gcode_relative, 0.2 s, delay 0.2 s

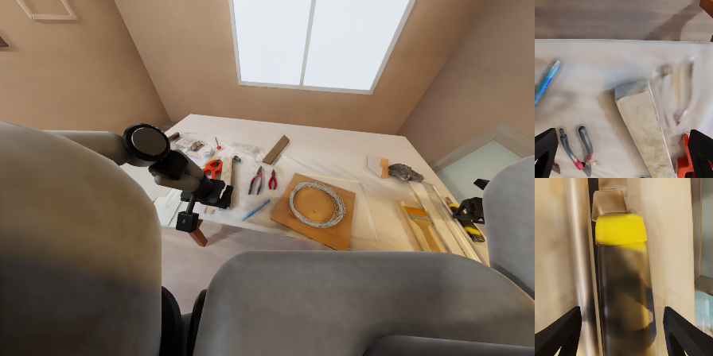R 337 -650 25, 25 -8 -96, -31 -95 0, 55. L 339 224 112, 25 -6 -97, 20 98 -1, 89. Base. Camera 64 60 502, 70 0 -72, 1 -100 1

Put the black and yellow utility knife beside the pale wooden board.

T1 G91 G1 X-0.1 Y0.0 Z0.4 A-0.1 B-0.2 C-0.4 S12.8
T2 G91 G1 X0.0 Y0.0 Z0.0 A0.0 B0.0 C0.0 S90.0
